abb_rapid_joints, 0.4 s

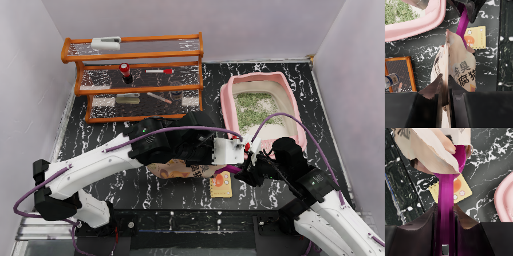R joints 32 34 32 -35 -30 -11, 135 -131 151, 33 78 -53, 88 -46 -12, 21. L joints -70 86 97 -60 -1 31, 141 -29 280, 25 -62 -75, -94 5 -35, 6. Camera -166 10 934, 51 1 -86, 0 -100 -1
T_ROB_R: MoveAbsJ [31.7,33.7,31.6,-35.3,-30.2,-10.8], vmax, fine, tool0;
T_ROB_R: g_MoveTo 20.5;
T_ROB_L: MoveAbsJ [-69.9,85.7,97.2,-60.0,-0.9,30.5], vmax, fine, tool0;
T_ROB_L: g_MoveTo 6.0;

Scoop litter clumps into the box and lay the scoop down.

T_ROB_R: MoveAbsJ [30.7,33.1,31.5,-33.0,-33.7,-12.7], vmax, fine, tool0;
T_ROB_R: g_MoveTo 0.0;
T_ROB_L: MoveAbsJ [-69.7,85.7,96.8,-61.2,0.0,31.1], vmax, fine, tool0;
T_ROB_L: g_MoveTo 0.0;
